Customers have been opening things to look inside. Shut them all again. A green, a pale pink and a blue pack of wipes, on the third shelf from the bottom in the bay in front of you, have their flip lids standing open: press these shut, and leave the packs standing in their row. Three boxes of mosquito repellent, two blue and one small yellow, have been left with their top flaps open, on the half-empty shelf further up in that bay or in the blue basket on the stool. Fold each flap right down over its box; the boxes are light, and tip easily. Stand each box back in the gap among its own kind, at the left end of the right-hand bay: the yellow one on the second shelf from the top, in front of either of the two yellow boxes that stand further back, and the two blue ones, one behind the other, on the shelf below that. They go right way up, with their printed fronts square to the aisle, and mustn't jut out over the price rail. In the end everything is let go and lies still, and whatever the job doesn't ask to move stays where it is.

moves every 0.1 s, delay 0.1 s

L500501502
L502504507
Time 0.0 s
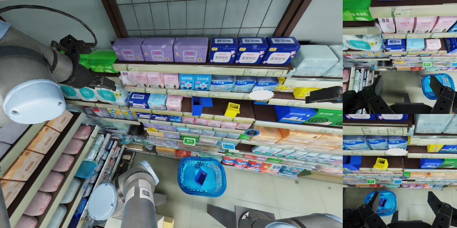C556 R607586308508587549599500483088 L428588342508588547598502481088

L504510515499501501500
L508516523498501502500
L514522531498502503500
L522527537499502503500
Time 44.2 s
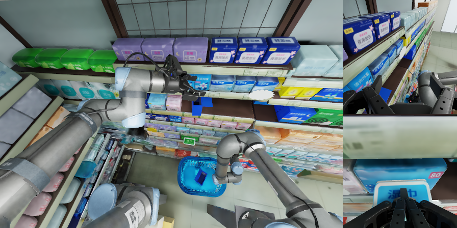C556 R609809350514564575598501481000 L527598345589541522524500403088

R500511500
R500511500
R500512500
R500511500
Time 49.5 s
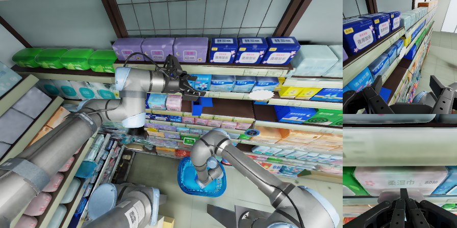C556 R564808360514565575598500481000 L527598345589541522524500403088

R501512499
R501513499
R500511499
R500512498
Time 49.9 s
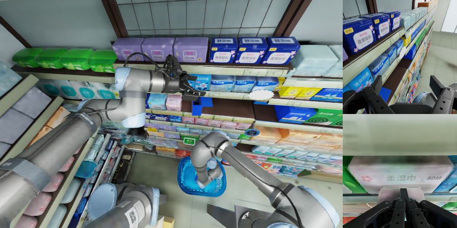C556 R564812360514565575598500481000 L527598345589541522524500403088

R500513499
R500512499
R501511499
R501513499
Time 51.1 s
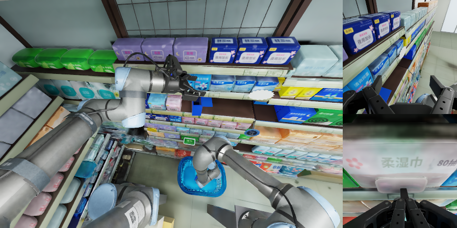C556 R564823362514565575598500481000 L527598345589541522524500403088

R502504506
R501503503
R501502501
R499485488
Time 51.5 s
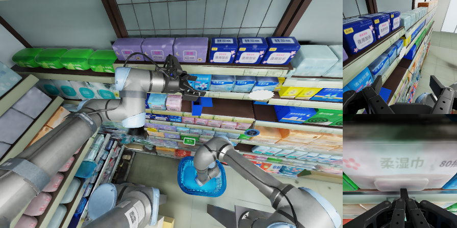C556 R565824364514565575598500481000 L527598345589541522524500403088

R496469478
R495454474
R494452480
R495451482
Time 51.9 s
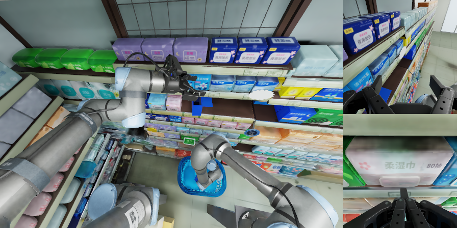C556 R564814357515565574598500481000 L527598345589541522524500403088

R494451482
R496468489
R498485496
hold
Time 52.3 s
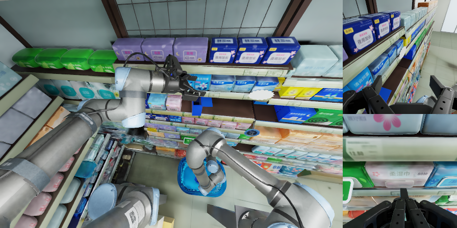C556 R563800351514565574598500481000 L527598345589541522524500403088

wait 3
R490501505
R467504514
R435506525
R409505530
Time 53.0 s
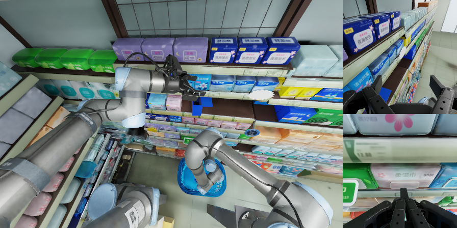C556 R556800354515565574598500481000 L527598345589541522524500403088

R398501528
R406497520
R433495512
R468497505
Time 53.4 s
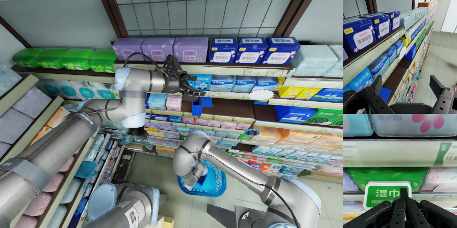C556 R523801363514565575598500481000 L527598345589541522524500403088

R491499501
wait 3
R501503505
R502506510
R503511512
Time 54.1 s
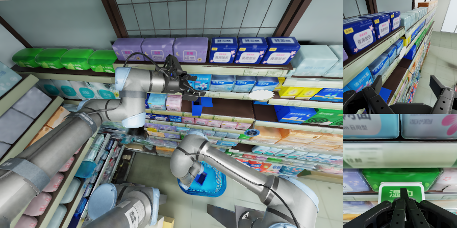C556 R518800365514565575598501481000 L527598345589541522524500403088

R504514508
R503516504
R502517501
R502518499
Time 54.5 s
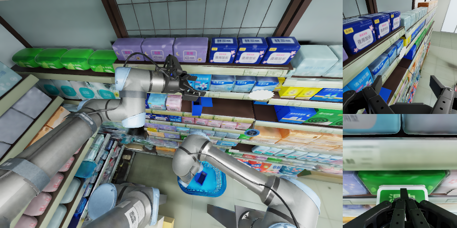C556 R518804368514565575598501481000 L527598345589541522524500403088

R502519499
R502513499
R502513499
R502514498
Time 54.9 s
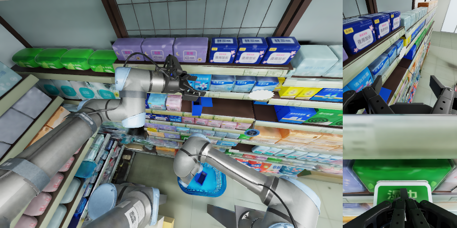C556 R518810368514565575598501481000 L527598345589541522524500403088

R501513498
R501513498
R501514499
R501518499
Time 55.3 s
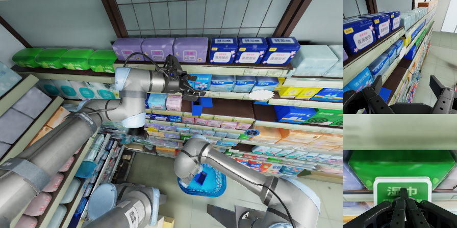C556 R518813368514565575598500481000 L527598345589541522524500403088

R502518499
R502516500
R502514502
R503510504
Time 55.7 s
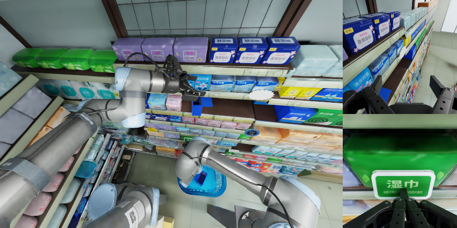C556 R518819368514565575598501481000 L527598345589541522524500403088

R504508506
R504506507
R504505508
R503504507
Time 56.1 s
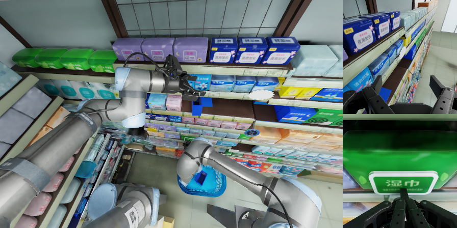C556 R519821371514565575598501481000 L527598345589541522524500403088

R504504507
R503504504
R503503502
R499491485500500499514
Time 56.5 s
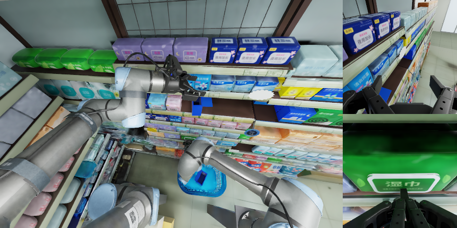C556 R519822373514565575598501481000 L527598345589541522524500403088

R496480472500500499510
R493470464501500500524
R492470469501500501512
R496481481500500500514
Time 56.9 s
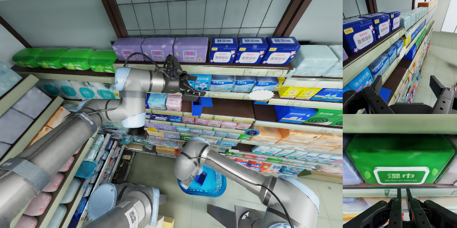C556 R518815364515565575598500481017 L527598345589541522524500403088

R497491492
hold
hold
hold
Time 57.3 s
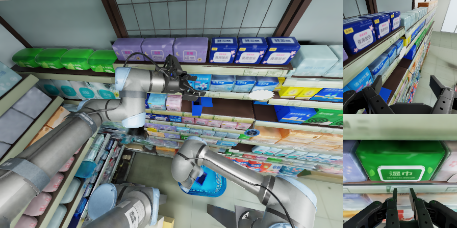C556 R517811361515565575598500481025 L527598345589541522524500403088

R500494500500500500521 L499499501
R501488499500500500521 L498498501
R501483499500500500520 L497497502
R501483499500500501506 L497497502
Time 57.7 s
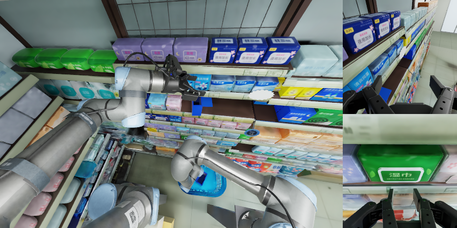C556 R517809361515565575598499481043 L526598345588541522524500403088

R500483499 L497497502
R500484499 L497497502
R501484499 L497496502
R501484499 L497497502
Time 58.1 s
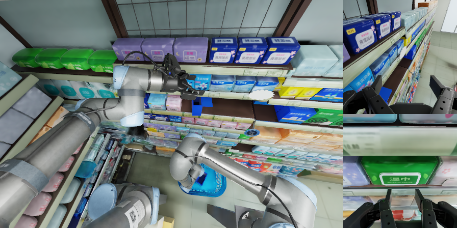C556 R518803360515565575598500481046 L525597346588541522524500403088

R501484499500500500521 L497497501
R500484500500500500521 L497497502
R500483499501500500520 L497496502
R500483499501500500507 L497497502
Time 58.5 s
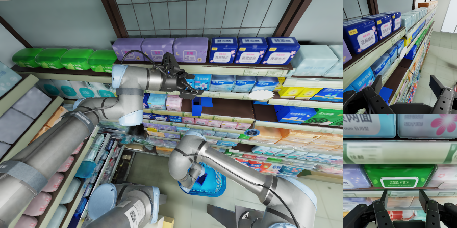C556 R518797360515565575598500481063 L525596346589541522524500403088

R501483499 L497497501
R501483500 L497497502
R501483499 L497496502
R501484499 L497497502
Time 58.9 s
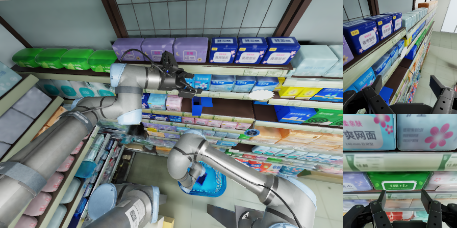C556 R518791360515564575598500481067 L524595347589541522524500403088

R501484499500500500515 L497497501
R501484500500500500515 L497497502
R501483499500500500515 L497496502
R501483499 L497497502
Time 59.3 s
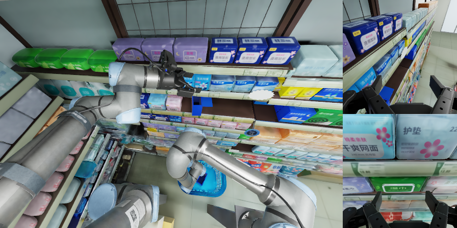C556 R519786359515564575598500481081 L523595347589541522524500403088

R501483499 L497497502
R500483500 L497497502
R500483500 L497496502
R501484500 L497497501
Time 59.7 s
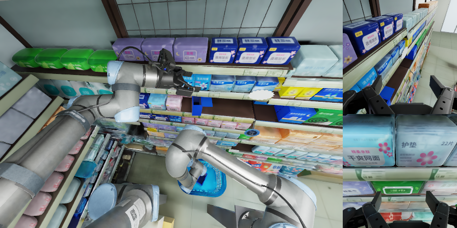C556 R519780359515564575598500481082 L522594348589541522524500403088

R501484499501500500505 L497497501
R501484500501500500505 L498497502
R501483500501499500505 L497497502
R501482500 L497497502
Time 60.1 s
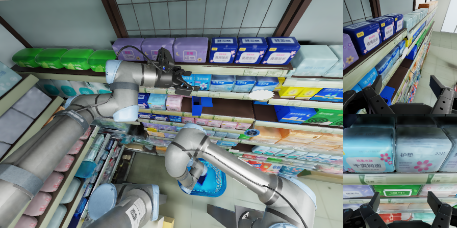C556 R519774359515564576598500481087 L521593348589541522524500403088

R502483500 L497498502
R502483500 L497496502
R502484500 L497496502
R502483500501500500500 L497497502
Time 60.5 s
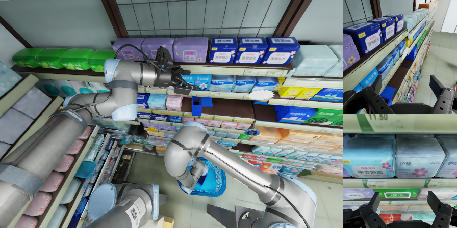C556 R520768359514564576598500482087 L520592349589541522524500403088

R501483500 L498498501
R502483500
R501483500501499500500
R501483500
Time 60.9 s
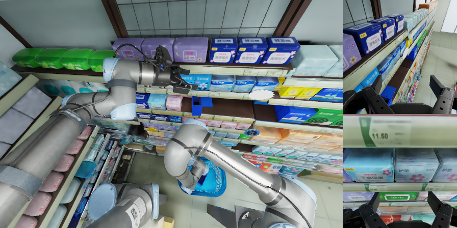C556 R520762358514563576598500482087 L519592349589541522524500403088

R501483501
R502483501
R502484500501500499500
R502484500
